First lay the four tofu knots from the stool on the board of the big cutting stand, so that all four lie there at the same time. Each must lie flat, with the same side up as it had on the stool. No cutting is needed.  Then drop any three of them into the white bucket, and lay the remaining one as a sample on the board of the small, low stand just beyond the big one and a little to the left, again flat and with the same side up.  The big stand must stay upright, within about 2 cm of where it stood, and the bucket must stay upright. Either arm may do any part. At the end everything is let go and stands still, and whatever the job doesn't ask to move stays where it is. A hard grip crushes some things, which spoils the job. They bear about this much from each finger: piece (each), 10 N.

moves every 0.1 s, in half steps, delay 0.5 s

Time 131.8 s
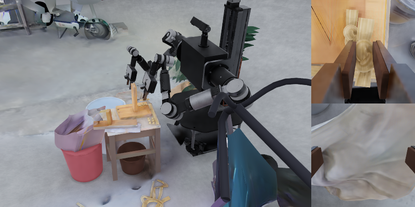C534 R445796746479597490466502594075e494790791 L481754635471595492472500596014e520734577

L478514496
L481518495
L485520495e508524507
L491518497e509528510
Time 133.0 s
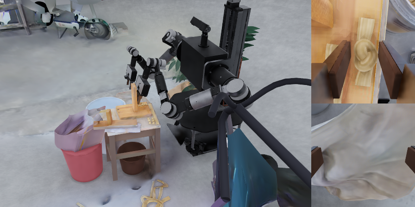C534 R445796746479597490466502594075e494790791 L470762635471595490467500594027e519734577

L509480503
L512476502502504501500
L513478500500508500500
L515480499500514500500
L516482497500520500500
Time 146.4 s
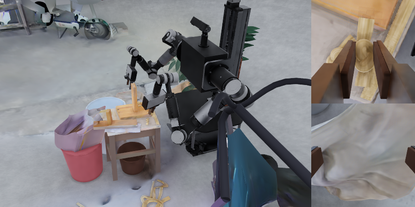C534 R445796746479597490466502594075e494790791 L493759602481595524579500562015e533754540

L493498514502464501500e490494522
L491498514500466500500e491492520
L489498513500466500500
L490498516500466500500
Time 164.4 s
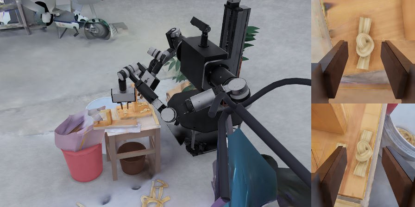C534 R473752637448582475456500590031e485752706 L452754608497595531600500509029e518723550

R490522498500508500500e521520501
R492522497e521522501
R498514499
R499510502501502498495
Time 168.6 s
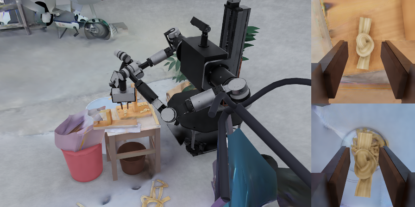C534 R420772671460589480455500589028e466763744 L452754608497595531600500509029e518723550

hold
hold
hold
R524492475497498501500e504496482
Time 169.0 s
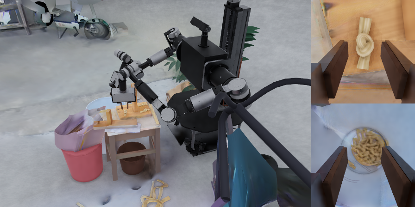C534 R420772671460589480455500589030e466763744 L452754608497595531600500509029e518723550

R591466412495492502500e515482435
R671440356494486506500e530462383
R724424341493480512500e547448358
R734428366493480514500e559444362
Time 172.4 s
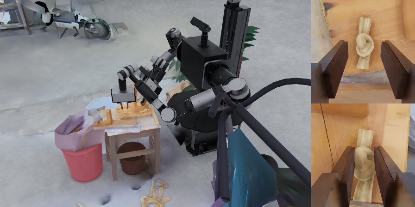C534 R478762630448582477460500592017e491756704 L452754608497595531600500509029e518723550

R514480507500480500500
R507490505500488500500
hold
hold
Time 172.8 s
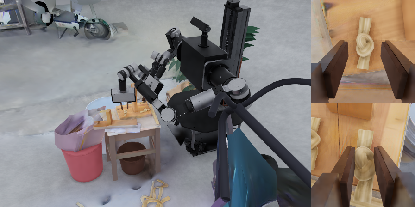C534 R480756631451582471449500586016e489755704 L452754608497595531600500509029e518723550

hold
hold
R471510509501502498500e486506514
R395534538506508494500e452518555
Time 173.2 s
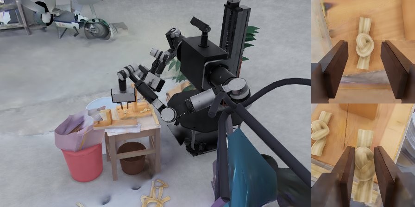C534 R483753632454582466440500580016e488756705 L452754608497595531600500509029e518723550

R313560581510514489500e420528603
R266574628509520486500e408534641
R269572657507522488500e419530654
R305558657503520491500e438520641
R380534610502512494500e464510593
R456514546e487502536
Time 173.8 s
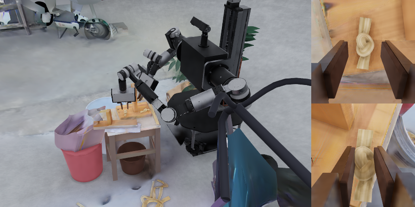C534 R467758638456584470442499582016e482758714 L452754608497595531600500509029e518723550

R493502508
hold
hold
hold
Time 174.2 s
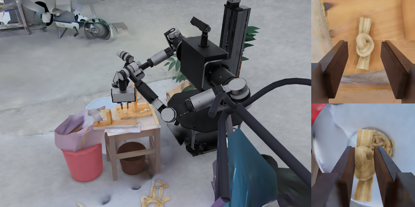C534 R424771667459589479454500589016e467763741 L452754608497595531600500509029e518723550

R500500500500500500519
R500500500500500500519
R500500500500500500506
hold
hold
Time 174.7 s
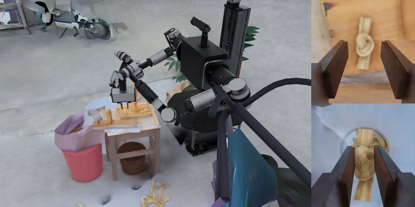C534 R420772671460589479455500589016e466763745 L452754608497595531600500509029e518723550

hold
hold
hold
hold
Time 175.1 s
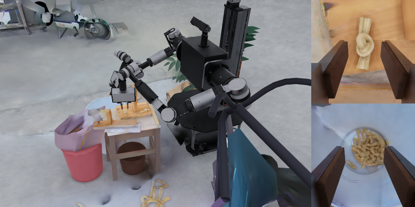C534 R420772671460589479455500589035e466763745 L452754608497595531600500509029e518723550

hold
hold
hold
hold
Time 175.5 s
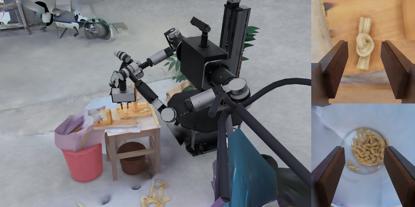C534 R420772671460589479455500589035e466763745 L452754608497595531600500509029e518723550

hold
R528488470497496501500e503496480
R601460398494482504500e514482431
R688430334491466507500e534462378
R754412315490456509500e552448351
R778414343491454512500e566442352
R746434396493460514500e567450380
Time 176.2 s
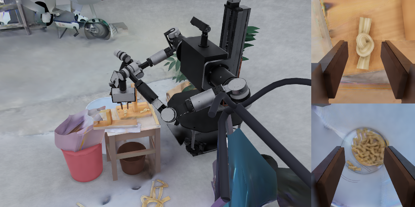C534 R421771669460589479454500589035e467762742 L452754608497595531600500509029e518723550

R660462445496474511500e547468428
R562486482499490504500e518486473
R510496497
hold
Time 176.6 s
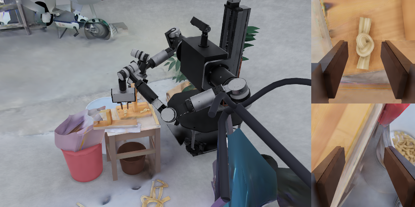C534 R465757637462585464433502574035e474755720 L452754608497595531600500509029e518723550

hold
hold
R495506492
R489512483500502500500
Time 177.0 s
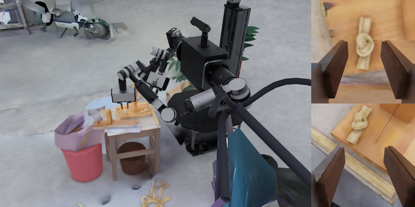C534 R492750627464582456423500563035e482749705 L452754608497595531600500509029e518723550

R485514482500504500500
R486514480e528522493
R488514481500504500500e533526491
R492516482
R488514481500504500500
R486514480
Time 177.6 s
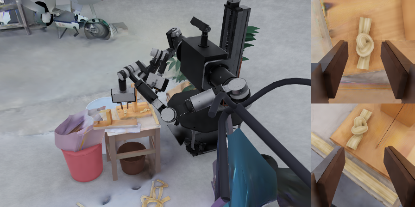C534 R490751624463582456423500564035e483749705 L452754608497595531600500509029e518723550

R488514481500502500500e522512493
R487512483502504501500e525514490
R492514482
R490516481500502500500
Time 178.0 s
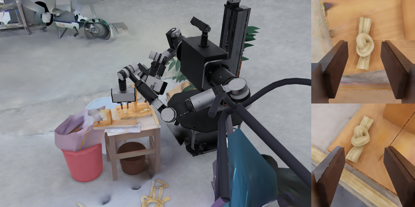C534 R487754620462582457425500566035e487753704 L452754608497595531600500509029e518723550

R490520486
R491522488500502500500
R494522494501502498495
R497520497501502498495e516518502
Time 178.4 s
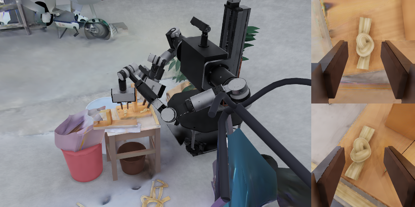C534 R484757616461582458427500568035e490754703 L452754608497595531600500509029e518723550

R499510497500500500495e515514501
R503502499500500500495
R500500500500500500495
R500500500500500500495
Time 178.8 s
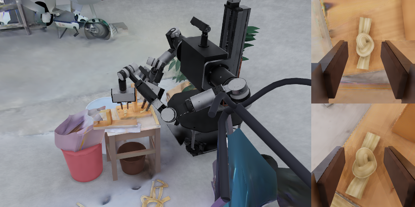C534 R482761613460582459428500569034e491755703 L452754608497595531600500509029e518723550

R500500500500500500495
R500500500500500500495
R500500500500500500495
R500500500500500500495
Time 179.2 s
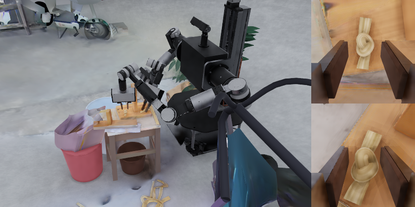C534 R482763613460582459428500570027e493757703 L452754608497595531600500509029e518723550

R500500500500500500495
hold
R505490504
R508480507
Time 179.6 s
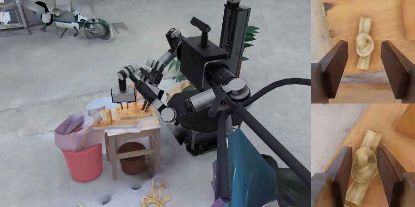C534 R482763613460582459428500570021e493757703 L452754608497595531600500509029e518723550

R509478510
R511480510500498500500
R515482512
R516484514500496500500
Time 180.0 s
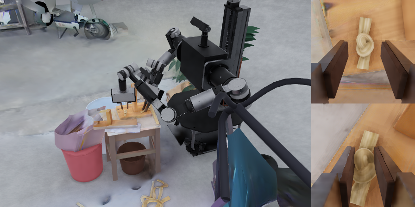C534 R482762613460582459428500570017e493757703 L452754608497595531600500509029e518723550

R516488514
R516490514500496500500e511508500
R510494508e511508500
R508494507
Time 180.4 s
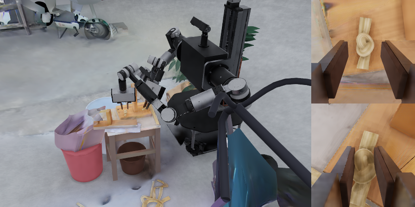C534 R484758615461582459428500569017e493756702 L452754608497595531600500509029e518723550

R510492512500498500500
R509492512
R508490513499496502500
R508488518
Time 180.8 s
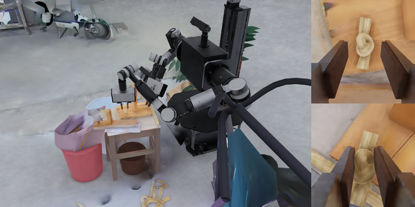C534 R488756618462582458426500567017e493756702 L452754608497595531600500509029e518723550

R508486520498496499500e504504501
R506484519e504504501
R505486521500498500500
R505486521
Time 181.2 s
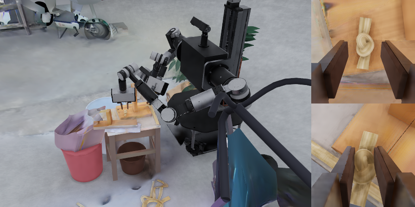C534 R490754620462582458425500566016e493756702 L452754608497595531600500509029e518723550

R500492511
hold
hold
hold
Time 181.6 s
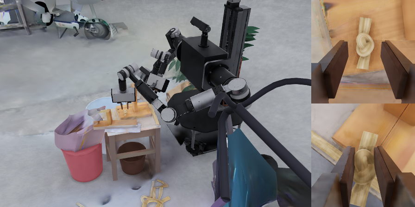C534 R491751625463582456423500564016e493756702 L452754608497595531600500509029e518723550

R473510509503504499500e483502513
R402536537506516496500e441506551
R323562576509532493500e398508599
R281572618512542490500e381504634
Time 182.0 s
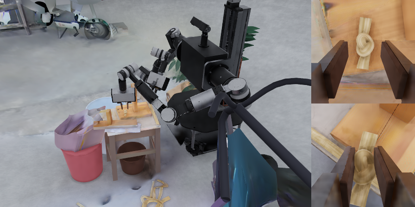C534 R492750627464582456423500564016e491756704 L452754608497595531600500509029e518723550

R277564645510546489500e387498648
R314546639506542489500e413492634
R384526598503528492500e450494590
R458510540501512498500e483498534
R491502507
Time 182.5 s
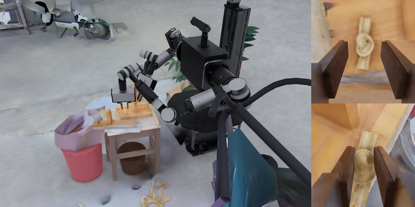C534 R465759639461586466434500575016e478757717 L452754608497595531600500509029e518723550

hold
hold
hold
R500500500500500500514
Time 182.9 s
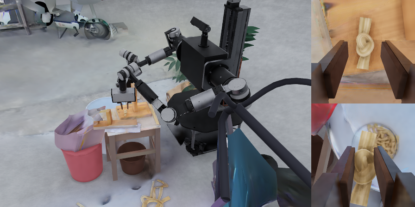C534 R434768662460589479454500589016e462756740 L452754608497595531600500509029e518723550

R500500500500500500514
R500500500500500500505
hold
hold
hold
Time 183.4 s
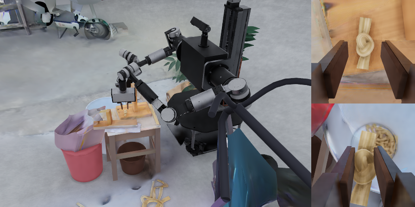C534 R433768662460589480455500589021e462756741 L452754608497595531600500509029e518723550

hold
hold
hold
hold
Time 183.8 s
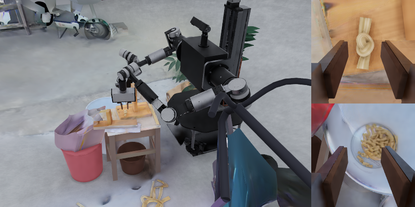C534 R433768662460589480455500589030e462756741 L452754608497595531600500509029e518723550

L501508503500506500500
L500518506500512500500
L500522506500512500500
L500522506500510500500
L501512504
L501510503
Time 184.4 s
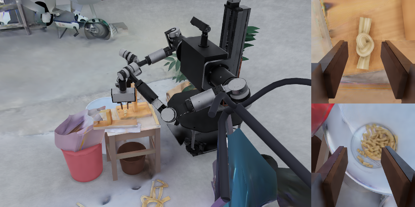C534 R433768662460589480455500589030e462756741 L452754608497595531600500508029e518724550

L501516504500504500500
L501514504
L501512503500500500495
L499512502500500500495
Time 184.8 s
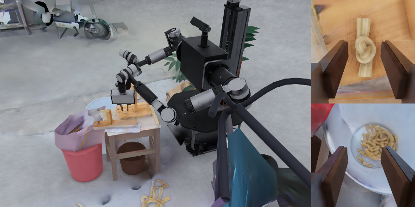C534 R433768662460589480455500589030e462756741 L452758609500595531600500500029e518725551

L499508502500500500495
L500502500500500500495
L500500500500500500495
L500500500500500500495
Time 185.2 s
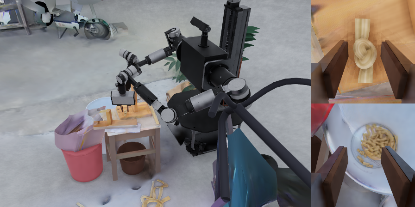C534 R433768662460589480455500589030e462756741 L452761610500595531600500498028e518726551

L500500500500500500495
L500500500500500500495
L501492498
L501482496
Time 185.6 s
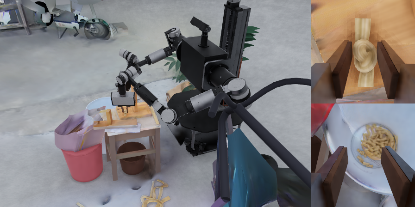C534 R433768662460589480455500589030e462756741 L452762610500595531600500498022e519727551

L500480494
L501482492
L502482490
L502482490
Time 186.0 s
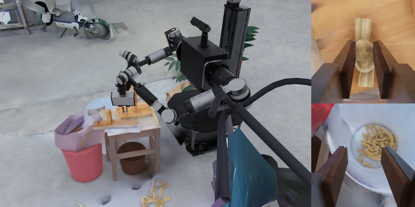C534 R433768662460589480455500589030e462756741 L452762610500595531600500498015e519726551

L499490496
hold
hold
hold
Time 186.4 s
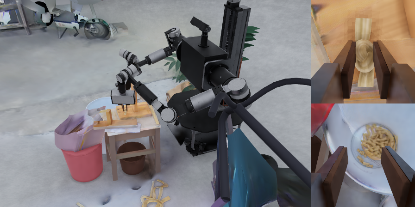C534 R433768662460589480455500589030e462756741 L452758608500595531600500498015e518724550

L502500490500484500500
L503500480500468500500
L503502475500464500500
L503502475500462500500
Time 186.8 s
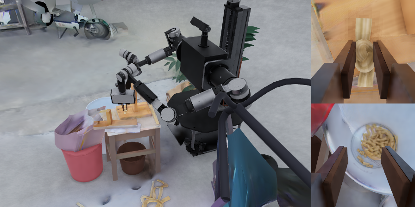C534 R433768662460589480455500589030e462756741 L452756607500595531600500498015e518724549

L503502475500462500500
L504502476500464500500
L504504476500464500500
L503504475500464500500
L504504478501464498500
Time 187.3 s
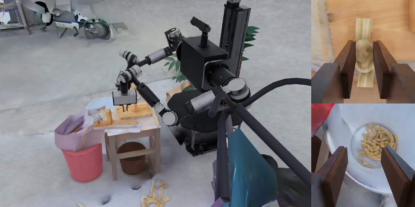C534 R433768662460589480455500589030e462756741 L453756603493595530598500522015e520728546

L503504480500464500500
L503504480500464500500
L503504480500464500500
L502504482500464500500
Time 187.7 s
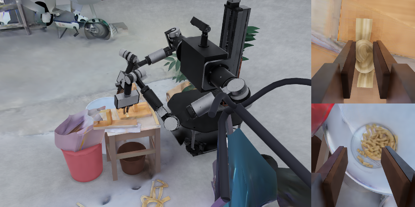C534 R433768662460589480455500589030e462756741 L453756598485595527587500549015e523734542

L504504482500464500500
L504504482500464500500
L504506482500464500500
L504506484500464500500
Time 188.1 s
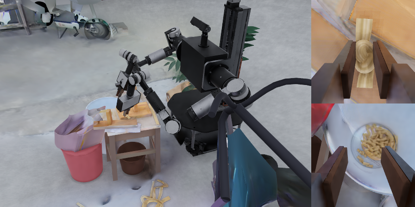C534 R433768662460589480455500589030e462756741 L454757594479595522572500569015e524738541

L502508484502464501500e504506495
L501512485502464501500e505506493
L501514485498464499500
L500516494498474499500
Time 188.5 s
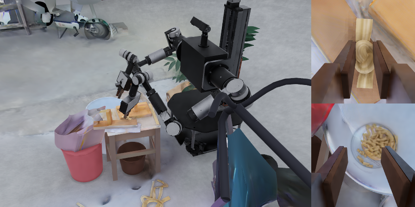C534 R433768662460589480455500589030e462756741 L455758589473595514547500588015e526742542

L500516500500484500500
L500510500500494500515
L500502500500500500515
L500500500500500500505
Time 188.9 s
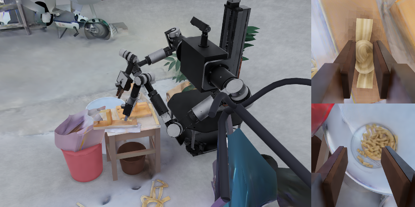C534 R433768662460589480455500589030e462756741 L455760585470595506520500598014e527744542

hold
hold
hold
L503490499
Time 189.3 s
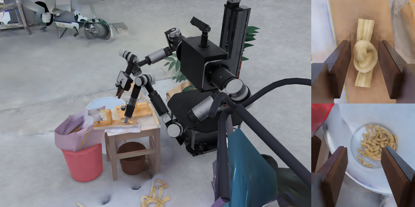C534 R433768662460589480455500589030e462756741 L455762585469595503510500600027e527746544

L506478500
L506472500e492476487
L506474500e493474485
L505474498
L506472500
L506472500
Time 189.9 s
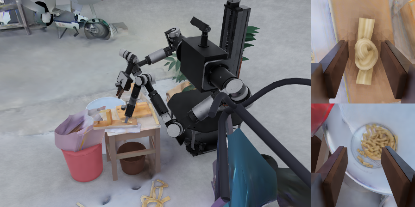C534 R433768662460589480455500589030e462756741 L455760585469595503510500600029e527745544

L506474500
L503486499
L500496500
hold
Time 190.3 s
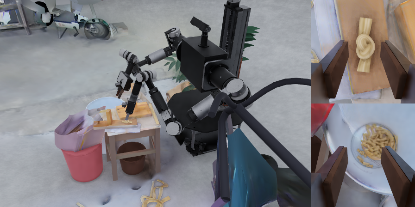C534 R433768662460589480455500589030e462756741 L457755585469595503510500600029e525741542

hold
hold
hold
hold
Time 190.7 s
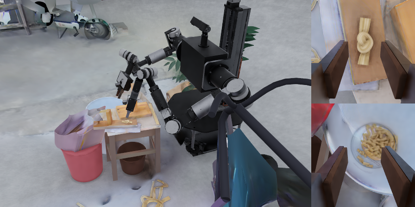C534 R433768662460589480455500589030e462756741 L458751585469595503510500600029e524739542

hold
hold
hold
hold
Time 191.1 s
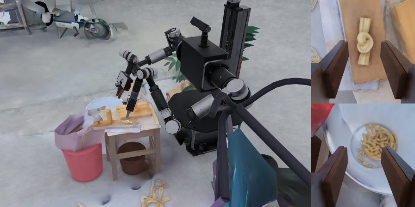C534 R433768662460589480455500589030e462756741 L458751585469595503510500600029e524739542

hold
hold
hold
